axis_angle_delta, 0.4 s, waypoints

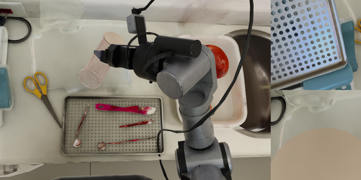R 467 -43 125, 48 58 -66, 23 -81 -54, 60. L 344 318 208, 54 -16 -82, -26 -97 2, 103. Camera 159 -22 837, 27 -14 -95, -3 -99 13

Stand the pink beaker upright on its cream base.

right position: -0.1 0.2 -1.9; rotation: 0.35 0.78 -0.52 32.0; gripper: 4.8
